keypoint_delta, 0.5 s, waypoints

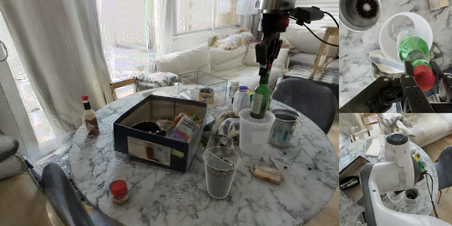R 287 198 642, -1 100 -2, -70 -2 -71, 25. Camera 491, -2 46 89, 100 3 0

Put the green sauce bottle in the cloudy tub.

R497574501486500486521502522
